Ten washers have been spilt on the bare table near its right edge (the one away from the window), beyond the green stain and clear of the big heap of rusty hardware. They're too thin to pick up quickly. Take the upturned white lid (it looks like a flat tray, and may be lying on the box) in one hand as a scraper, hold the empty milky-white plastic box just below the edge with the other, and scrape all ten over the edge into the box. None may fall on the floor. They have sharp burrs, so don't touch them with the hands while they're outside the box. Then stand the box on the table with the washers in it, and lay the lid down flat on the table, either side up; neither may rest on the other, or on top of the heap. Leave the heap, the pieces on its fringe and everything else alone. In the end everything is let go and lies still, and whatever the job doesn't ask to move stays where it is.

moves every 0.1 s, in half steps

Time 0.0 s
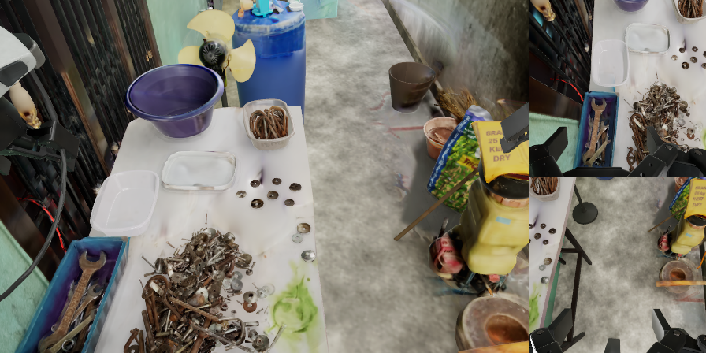C541 R596591370499589546600498507088e590542221 L417591362498589545600500505088e444542216

R477510508498500501460
R454520516498500501460
R417536531497498504460
R398544539497498506467
R387548543496498505477
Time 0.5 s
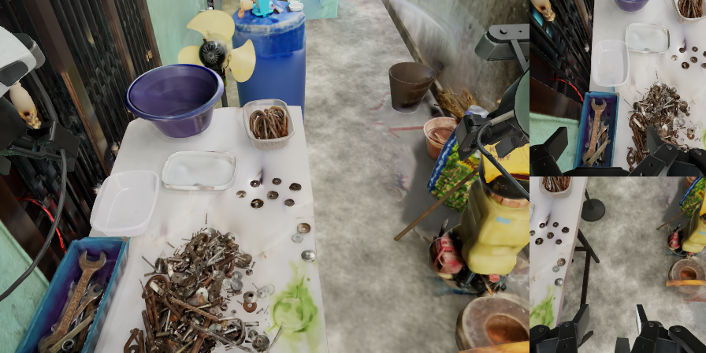C541 R578598376496590543600501509051e592535229 L417591362498589545600500505088e444542216

R387548543496500505486
R387546543496500505500
R389546542496498505500
R387546543496498505500
R387546543495498507500
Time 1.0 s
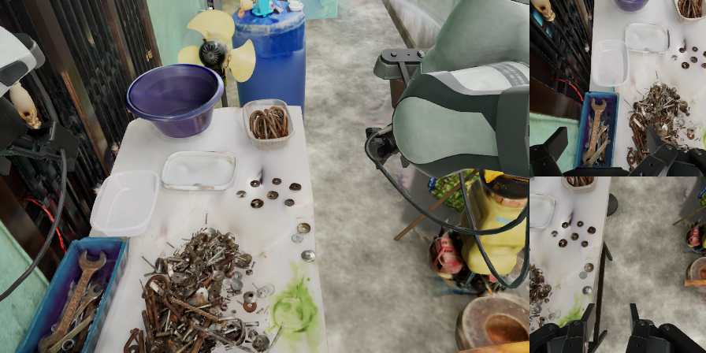C541 R549611386491592539599505510042e589521252 L417591362498589545600500505088e444542216

R387546543495498507500
R387546543496498505500
R387546543496500505500
R388546545496500505500
R389548547496498505500
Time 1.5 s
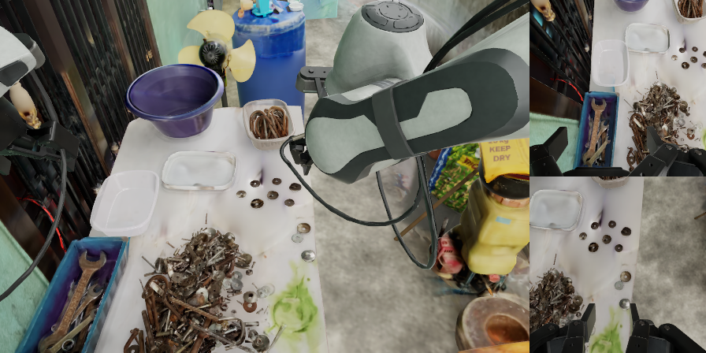C541 R519624397486593534599511512042e580516281 L417591362498589545600500505088e444542216

R388548545496498505500
R388546545496500505500
R389546547496500505500
R388548545496498505500
R387548543496498505500
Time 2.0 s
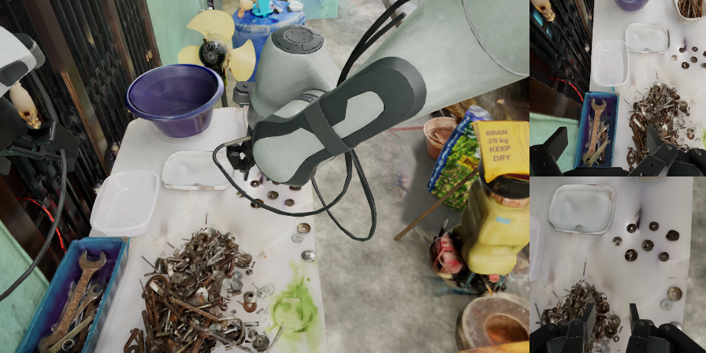C541 R489637407481593530598516513042e572522311 L417591362498589545600500505088e444542216

R387546543496500505500
R388546545496500505500
R389548547496498502500
R389546547496498502500
R386546546495498503500
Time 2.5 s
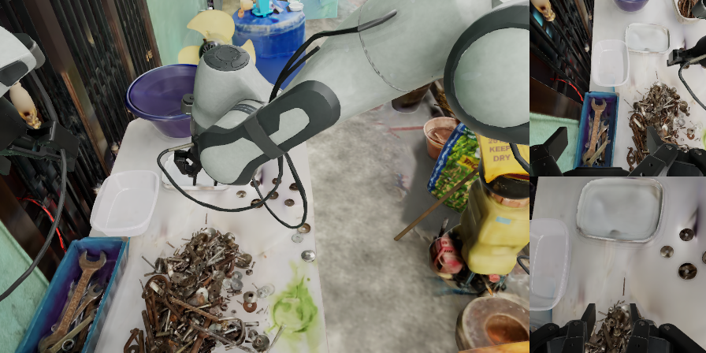C541 R459649417476594526597521514042e559540333 L417591362498589545600500505088e444542216

R386546546496498505500
R390548546496500505500
R390546544496500505500
R411546537
R430544531
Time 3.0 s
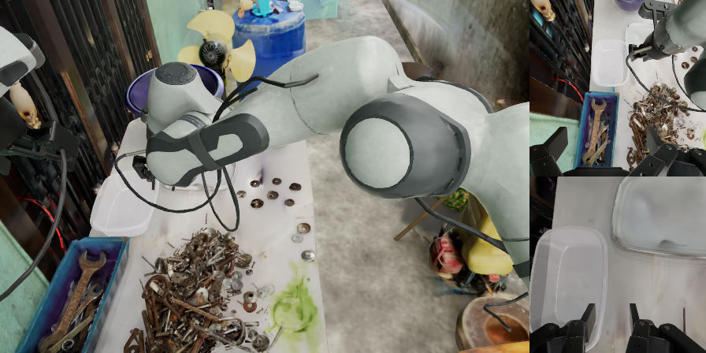C541 R433662427473594522596525513042e543566343 L417591362498589545600500505088e444542216

R456542519
R467540515
R485522510
R494506506
R500494500
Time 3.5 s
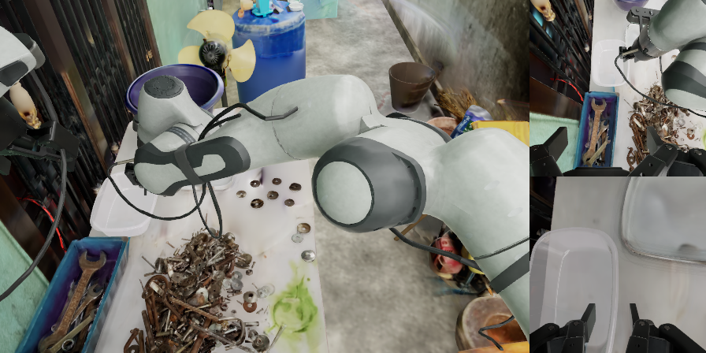C541 R428668429473593523596525513042e537578343 L417591362498589545600500505088e444542216

hold
hold
hold
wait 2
R498514501500502500500
R496526505500506500500
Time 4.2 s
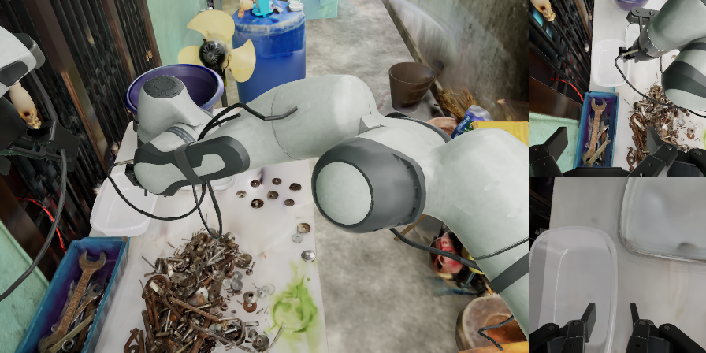C541 R428670429473594522596524512042e536579343 L417591362498589545600500505088e444542216

R490534507
R489530508
R491524509
R493524508
R494514506498500501460
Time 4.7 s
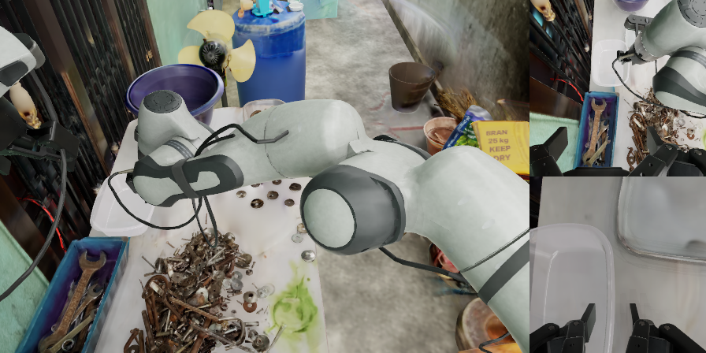C541 R426677431473594523596525511040e534587342 L417591362498589545600500505088e444542216

R496504502500500500460
R501496502500500500462
R502500499500500500472
R502504499499500498481
R503502501500500500490
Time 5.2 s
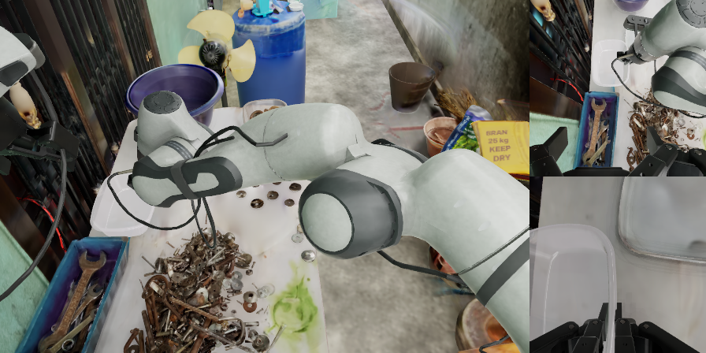C541 R425677431473594523596525511011e533589342 L417591362498589545600500505088e444542216

R506478499500500500490
R509454500500500500490
R512438498
R512442496
R504474495
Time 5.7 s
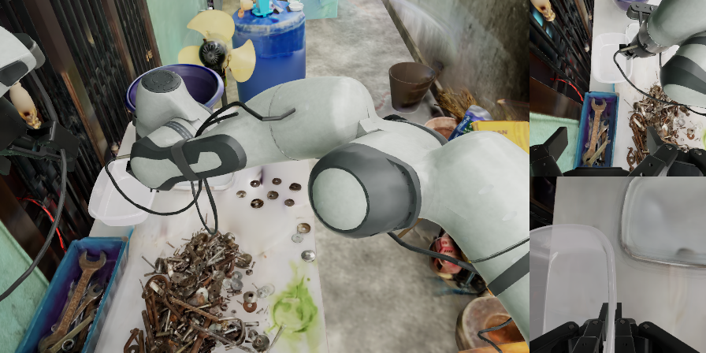C541 R428666431473594523596525511010e536579342 L417591362498589545600500505088e444542216

R501494497
R499504498
hold
hold
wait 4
R526500502
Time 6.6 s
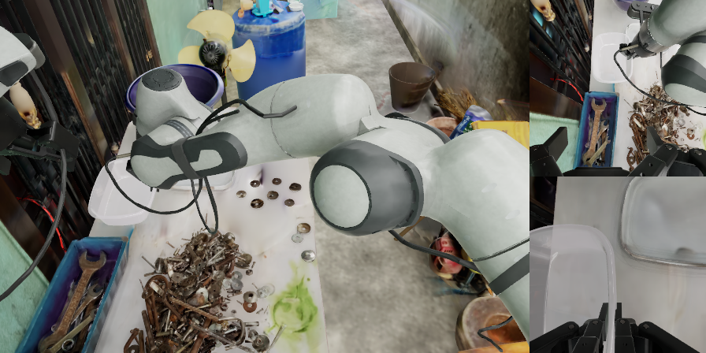C541 R428666431473594523596525511010e537576343 L417591362498589545600500505088e444542216

R555500505
R601500507500502500490
R623500504500504500490
R632500501 L508516519496490497460
R631498502500502500490 L513534536494480497460
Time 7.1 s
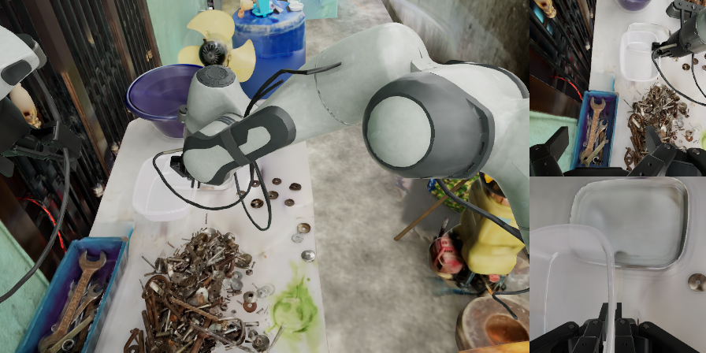C541 R456666434475594524597524508010e552558344 L418593364497590543599499510082e444539219

R632500504498504501490 L524560569491468496460
R632500504 L526570586489460492460
R632500504501502502490 L532576592486456491461
R630498505501504502490 L531576595486454491472
R629498503 L533574594487454493481
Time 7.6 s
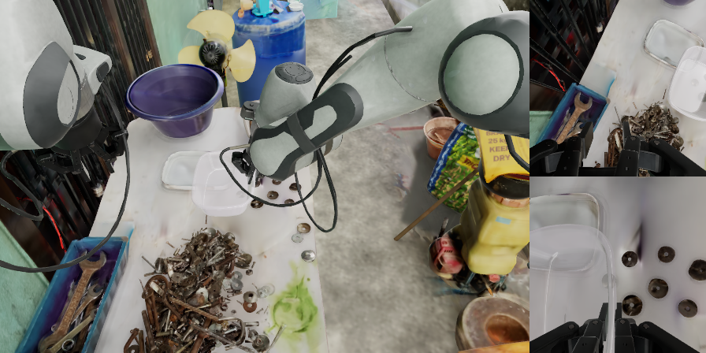C541 R491665436475594525597524505010e569545342 L426613385489595530588495548033e446520252

R630498505500502500490 L533578594486454491491
R631498507500504500490 L531578595486454491500
R628498506 L529576596485454494500
R625498505498504501490 L531576595485454494500
R629498507 L533576594485454492500
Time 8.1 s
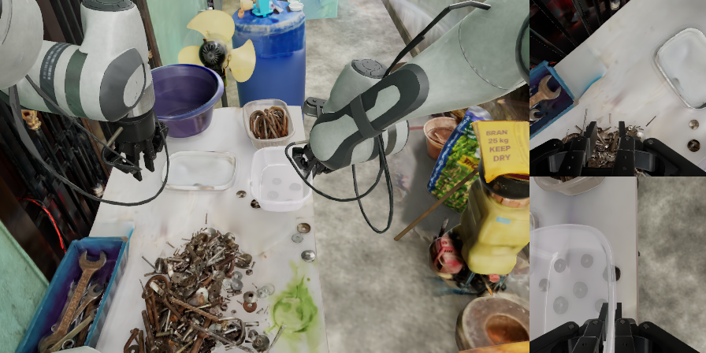C541 R526665439477594525597524501010e586538339 L435634408488599512559497581028e438518294

R628498506501502502490 L531576595486454491500
R628498506501504502490 L531578595487454493500
R628504506 L533578594487454493500
R625506508500502500490 L533578594485456492500
R603534506 L530576593485456492500
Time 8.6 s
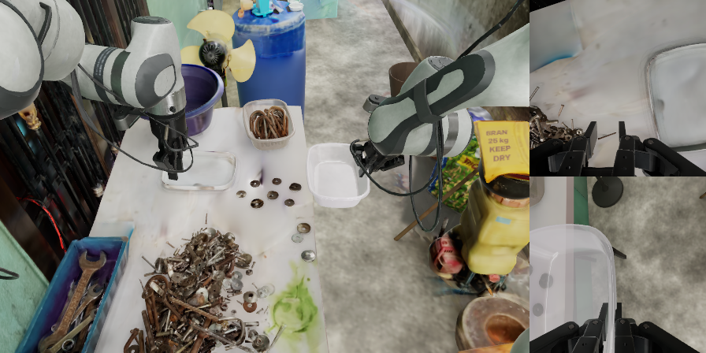C541 R560666441477594526597524498010e600537337 L443656432495600496519505598028e426536328

R583558503500502500490 L530576593486456491500
R546598505 L524576574490470494500
R531618506 L513576554494484497500
R510620506 L505562531497494499500
R504610507 L502550521
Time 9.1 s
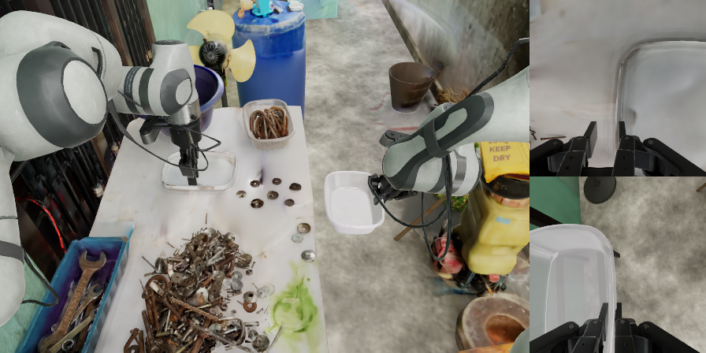C541 R570693440477594526597525497010e606550347 L448675446500599489500511599028e428557347

R477570508 L499524512
R455544506 L499506507
R438512506 L499496503
R438502504
R447498503
